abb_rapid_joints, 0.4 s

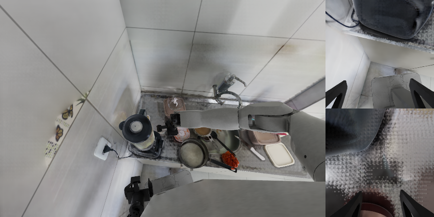R joints -46 -36 94 83 -19 -42 31, 450 -79 162, -1 16 -99, 100 -9 -2, 55. L joints -57 10 -9 -124 3 26 -6, 189 168 257, 64 -9 -76, -13 -99 1, 89. Torso joints -46. Base. Head -15 61. Camera 175 43 1035, 48 -12 -87, -26 -97 0
T_ROB_R: MoveAbsJ [-46.1,-36.0,94.3,83.0,-18.5,-42.4,30.8], vmax, fine, tool0;
T_ROB_R: g_MoveTo 55.2;
T_ROB_L: MoveAbsJ [-57.1,9.7,-8.7,-123.8,3.2,25.6,-6.0], vmax, fine, tool0;
T_ROB_L: g_MoveTo 89.4;
Set_torso [-45.6];
Set_base [0.0,0.0,0.0];
Set_head [-15.1,60.5];

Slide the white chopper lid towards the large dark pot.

T_ROB_R: MoveAbsJ [-46.3,-36.4,95.8,83.0,-18.2,-42.1,30.8], vmax, fine, tool0;
T_ROB_R: g_MoveTo 55.8;
T_ROB_L: g_MoveTo 89.3;
Set_head [-15.1,60.6];
